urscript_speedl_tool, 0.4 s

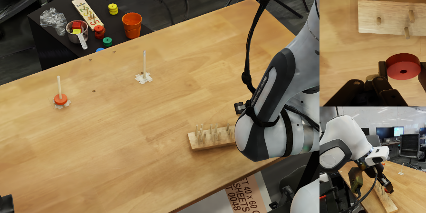R 236 909 765, -10 87 49, -97 2 -24, 37. Camera 1003, 0 76 65, 100 0 0

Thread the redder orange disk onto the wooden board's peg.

speedl(in_tool([0.025, 0.016, -0.005, -0.02, 0.00, 0.00]), a=5)
rq_move(255)
